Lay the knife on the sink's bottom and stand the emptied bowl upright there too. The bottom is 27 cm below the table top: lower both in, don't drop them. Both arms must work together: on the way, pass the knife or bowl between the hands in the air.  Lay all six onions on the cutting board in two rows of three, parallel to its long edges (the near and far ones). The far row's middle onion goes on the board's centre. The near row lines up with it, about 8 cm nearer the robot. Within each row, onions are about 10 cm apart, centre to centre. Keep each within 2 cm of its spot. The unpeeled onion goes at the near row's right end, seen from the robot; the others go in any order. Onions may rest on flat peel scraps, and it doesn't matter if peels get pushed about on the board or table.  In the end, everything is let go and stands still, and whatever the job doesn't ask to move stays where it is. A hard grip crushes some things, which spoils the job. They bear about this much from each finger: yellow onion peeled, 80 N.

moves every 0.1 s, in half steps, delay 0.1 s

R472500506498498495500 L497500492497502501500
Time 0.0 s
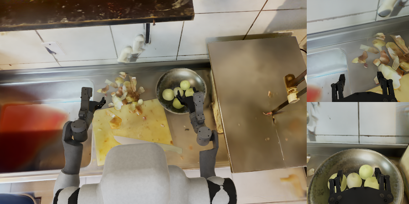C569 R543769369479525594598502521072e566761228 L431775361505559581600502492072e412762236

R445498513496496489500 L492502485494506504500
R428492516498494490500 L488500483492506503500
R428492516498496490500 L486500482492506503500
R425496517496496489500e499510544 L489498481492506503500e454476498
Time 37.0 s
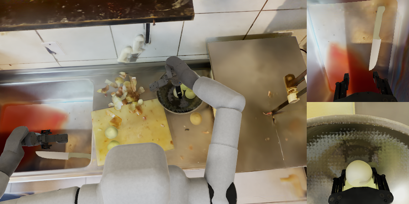C569 R538797378516599502477502597056e567691321 L371801314499598521506521402055e368695231

R489426499
R481396506
R479388503
R468406493503494504490
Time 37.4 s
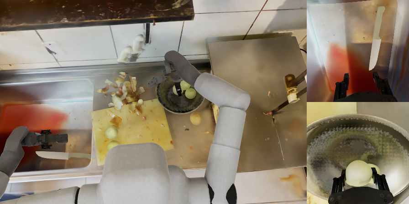C569 R535783377516599501477503597056e568683320 L371801314499598521506521402055e368695231

R462430481503488504490
R457462465500482504490
R451480460500480504490
R449494455500478504490e492472494
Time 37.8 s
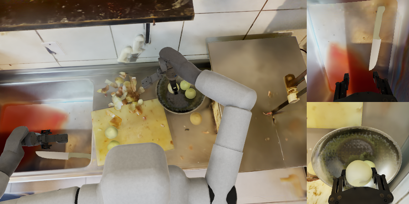C569 R527771372514599503468501595056e569674318 L371801314499598521506521402055e368695231

R447498454499476506490e489472495
R453502455500476504490
R451504454500478504490
R448502452500476504490
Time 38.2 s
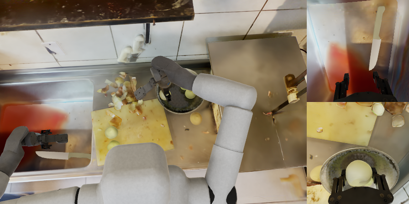C569 R517771362509600505454500589056e568671317 L371801314499598521506521402055e368695231

R447500454500476504490
R447502454500476504490
R447502454500476504490
R448502452500476504490
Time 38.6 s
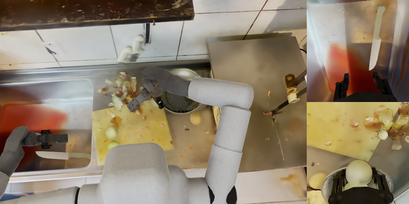C569 R507772353504600506440498580056e566670318 L371801314499598521506521402055e368695231

R447502454500476504490
R447502454499476506490
R446504451499476506490
R449504450500476504490e472496502
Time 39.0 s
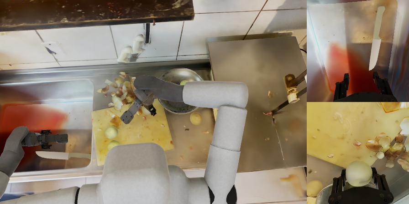C569 R496773344499600506427495569056e563670318 L371801314499598521506521402055e368695231

R447504449500476504490
R448506452500476504490
R447510454500476504490
R452530457500480504490
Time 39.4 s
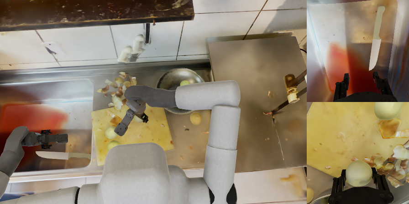C569 R485774334495600506417493555056e557670319 L371801314499598521506521402055e368695231

R459544465498484504490
R476538472497488501490
R487538489500494500490e490540511
R493540496e497544512
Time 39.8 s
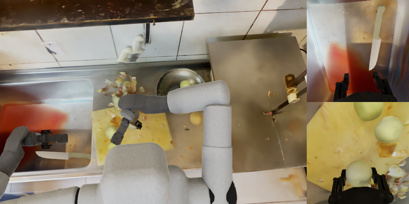C569 R478781329492600505412491546056e551675320 L371801314499598521506521402055e368695231

R493538492
R493528496
R496524498
R498522499500498500490
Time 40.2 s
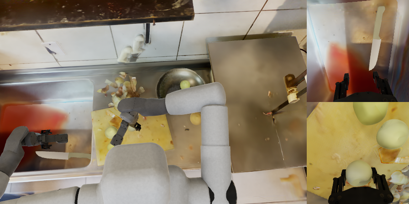C569 R477788328492600505412490546056e550681322 L371801314499598521506521402055e368695231

R498518499e503526504
R501518498e505528504
R497516496
R497514501
